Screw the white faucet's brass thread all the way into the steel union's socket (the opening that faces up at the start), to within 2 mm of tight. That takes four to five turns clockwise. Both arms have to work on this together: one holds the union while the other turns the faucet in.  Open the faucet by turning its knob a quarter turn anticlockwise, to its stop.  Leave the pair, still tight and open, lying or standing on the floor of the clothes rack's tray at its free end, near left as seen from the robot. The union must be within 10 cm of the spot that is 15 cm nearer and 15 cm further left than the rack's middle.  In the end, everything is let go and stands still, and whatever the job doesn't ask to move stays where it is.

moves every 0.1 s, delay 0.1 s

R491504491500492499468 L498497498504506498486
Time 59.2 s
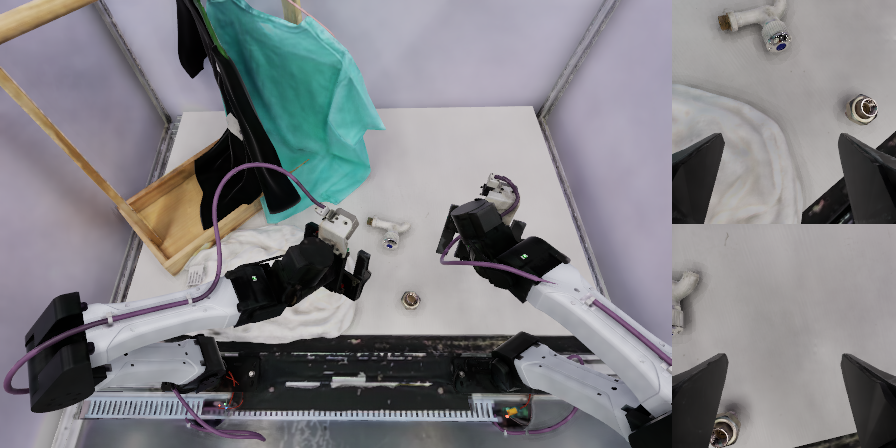C560 R563685337517569570596505473087 L501682327558551563579483441086

R482507482499485499468 L496494497508512496486
R475511474499478498477 L494490495512518494490
R471511470499474498500 L496481498515521491500
R472513470499474497500 L500476498517523490500
R473514470499474497500 L502477496518525490500
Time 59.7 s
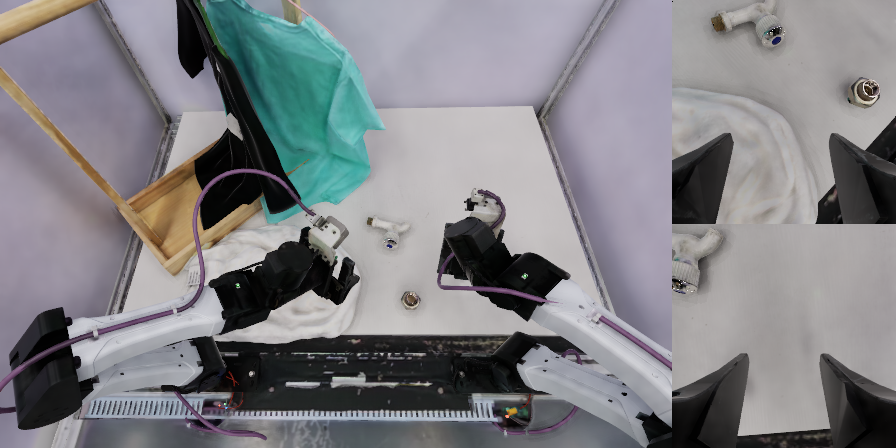C560 R554688329500570572600504496055 L497682325570543557568485429072

R473516470499474496500 L503479494518526490500
R473516471499474496500 L502479493518527490500
R473517472499474497500 L503477492519527490500
R474519474499474497500 L503476490519527490500
R481513483500482499500 L505479490516522492500
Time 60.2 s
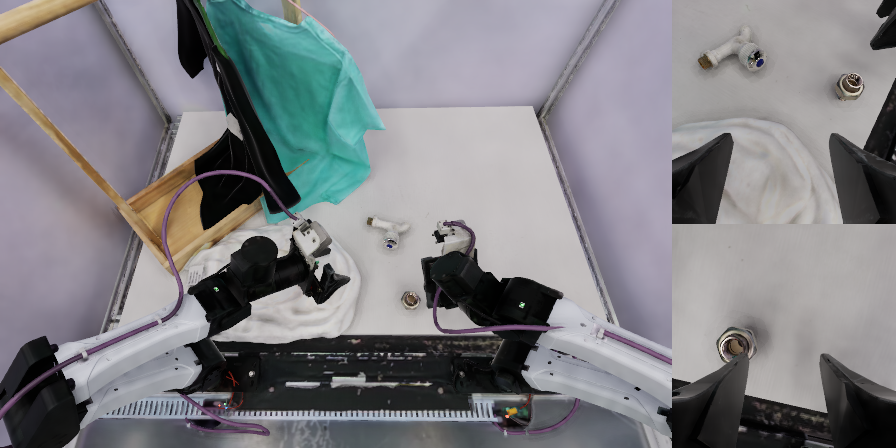C560 R545695317480573566596500529055 L495679325586528543547492412072

R481512487501483501500 L504481490515521492500
R481510490502485502500 L503482490514519493500
R481512489502484502500 L500485492513517493500
R483508491502486502500 L501487492511514494500
R486502496502491503500 L500486491512517494500
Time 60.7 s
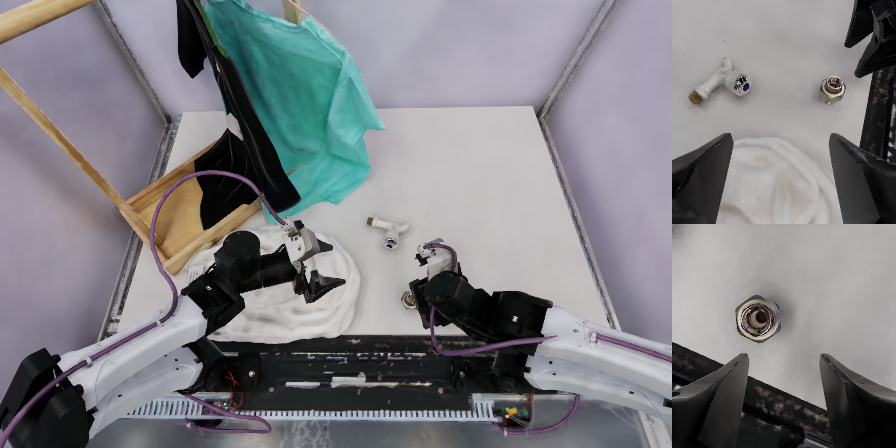C560 R541701311470574560589498546055 L495675323594518530530500405072

R489498500502495503500 L498484491514520493500
R491497501502497503500 L496485492515522492500
R493498501502497502500 L496486489516523492500
R493498501502497502500 L498488487514521494500
R494498501502497502500 L498488486514521494500
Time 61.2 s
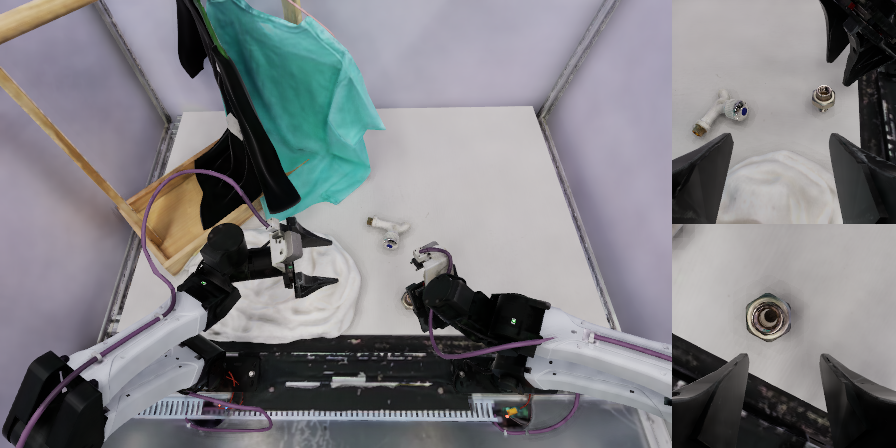C560 R540701311468573560587499549055 L493671322599508513512511401072

R495499500501498502500 L497488487514520494500
R497500500 L496487489514519494500
L497491491511514495500
L498493492508510497500
L499494494506506498500
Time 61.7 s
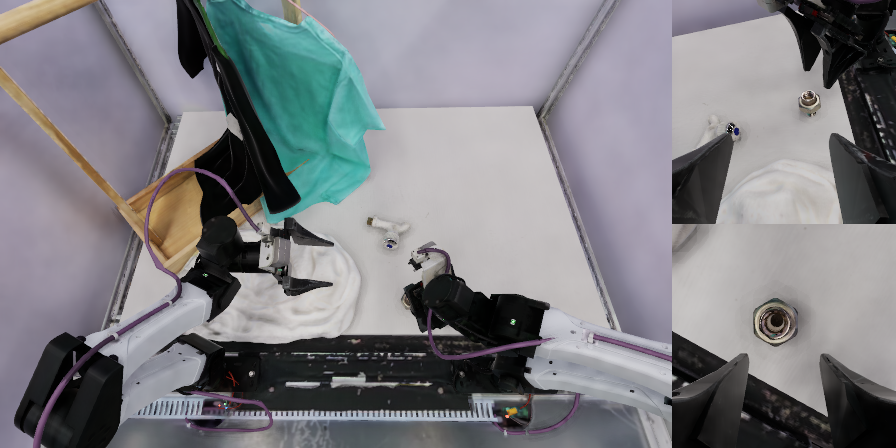C560 R538700311465572560586500550055 L492669320600502496496521402072

L499497497503503499500
L499498499
L499498500
hold
hold
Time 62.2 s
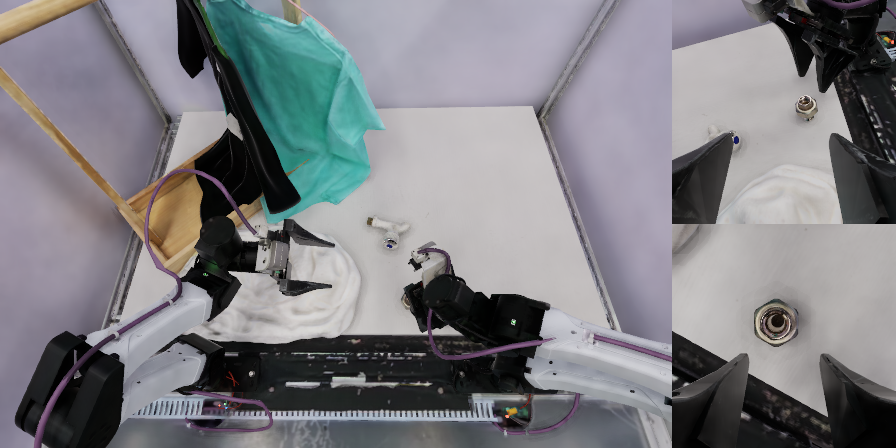C560 R538700311465572560586500550055 L492668319600501493493523403072

hold
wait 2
R495503505
R491506509
R487507513
R489506511
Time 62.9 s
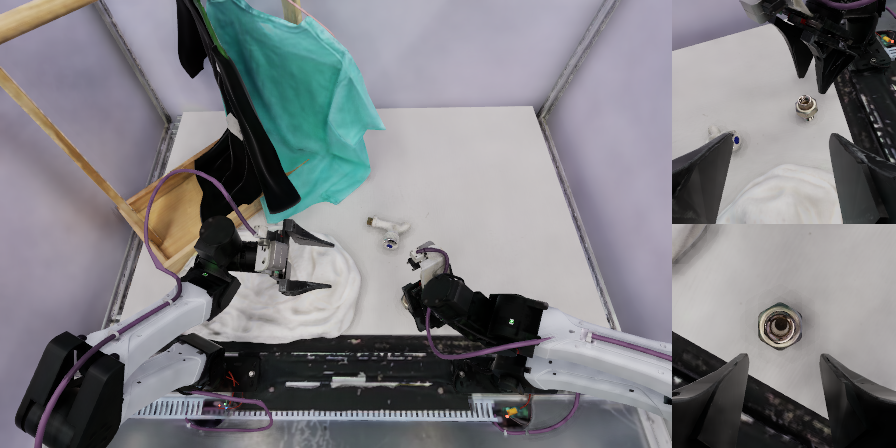C560 R536701312465572559586500551055 L492668319600501493493524403072

R492505510
R493504508502501502500
R494505508502501502500
R496507508
R496507508
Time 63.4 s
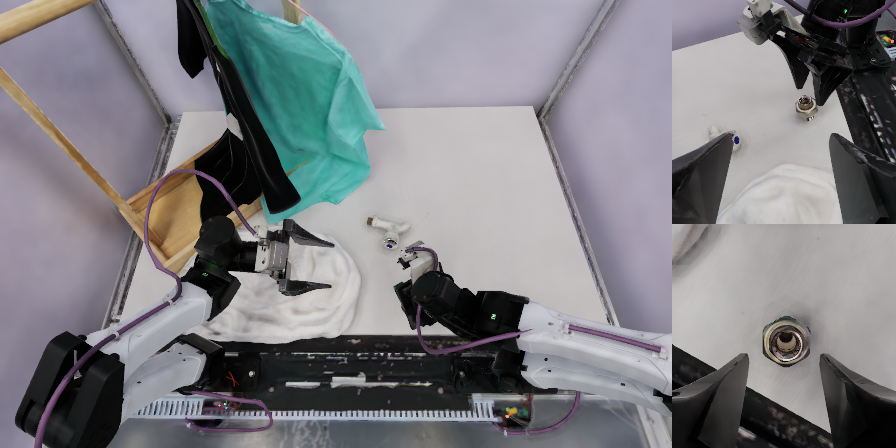C560 R534705313465573559586499552055 L492668319600501493493524403072

R496506508
R497505507
R498502506
R498500505
R499499505
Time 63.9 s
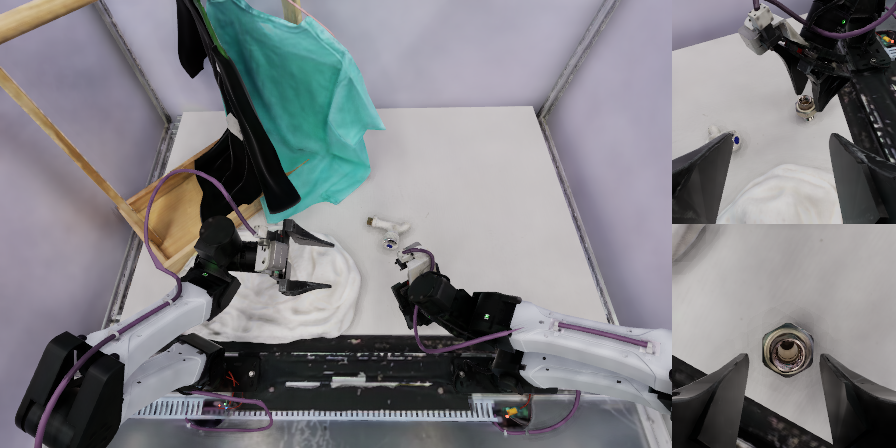C560 R533707314465573559586499552055 L492668319600501493493524403072

R500500504
R500500504
R500500503
R500500502
hold
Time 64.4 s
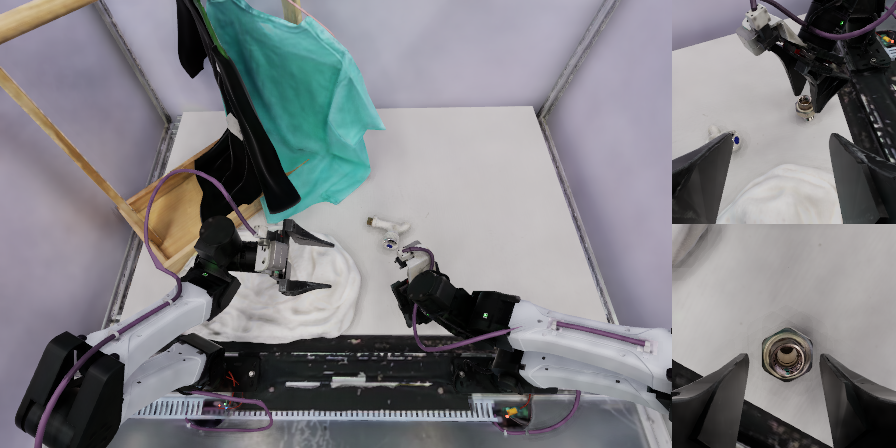C560 R533707315465573560586499551055 L492668319600501493493524403072

hold
hold
R500499500500500500460
R500499500500500500460
R500499500500500500460
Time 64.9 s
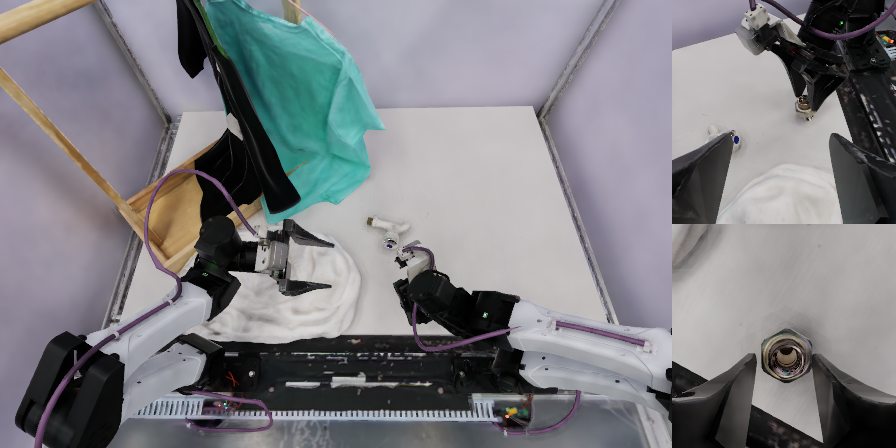C560 R533707315465572560586499551027 L492668319600501493493523403072

R500499500500500500475
R500499500500500500474
R500499500500500500474
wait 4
R500492500
R499484501
R498476501498503507490
R495469502496506515490
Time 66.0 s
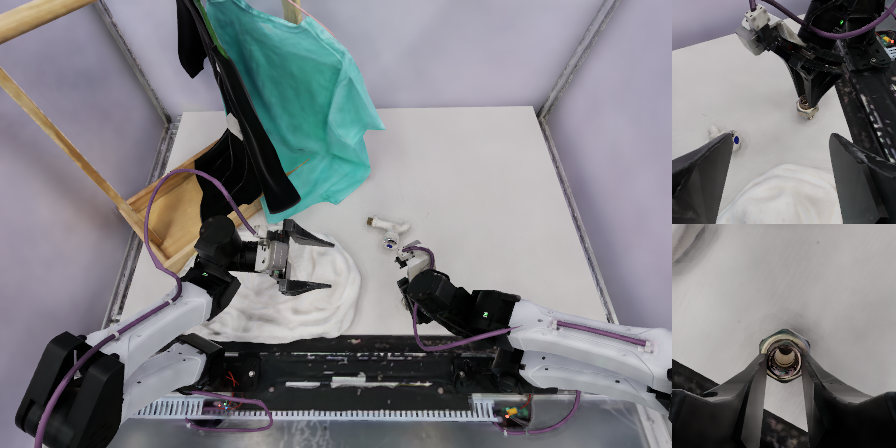C560 R534706315466574559586499551027 L492668319600501493493524403072

R493467502494509523490
R490467501492511526490
R487468500490511527490
R484468500489510528490
R481467502490510530490
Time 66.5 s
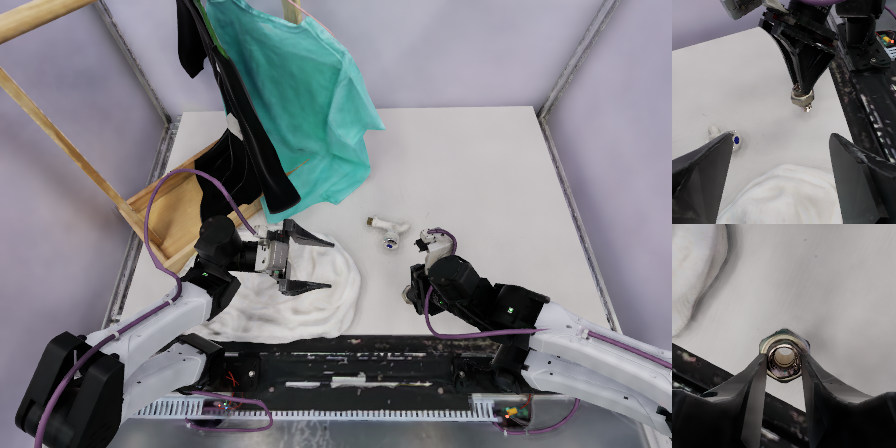C560 R533697316457569558589524538027 L492668319600501493493524403072

R480465502490510531490
R477464503491510531490
R475461505491510532490
R474459508492510533490
R473455510494511535490
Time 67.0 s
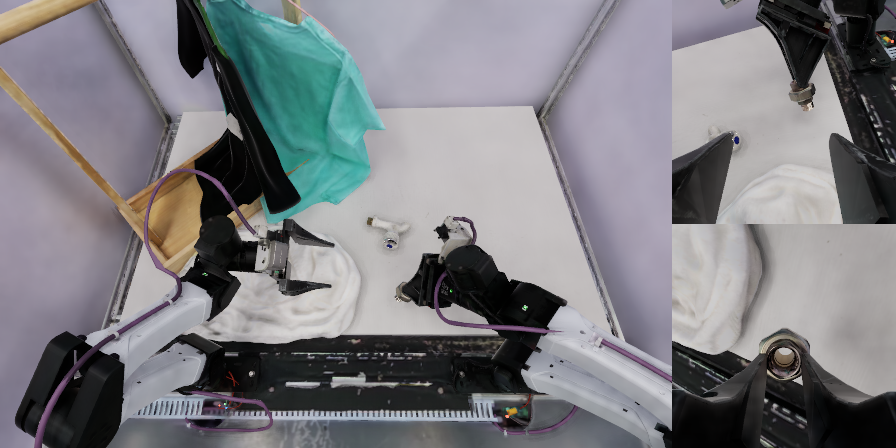C560 R530692316448565556584551519027 L492668319600501493493524403072

R472453511495511536490
R471452511495511536490
R472455511494511535490
R473458510494511535490
R473460509494511534490
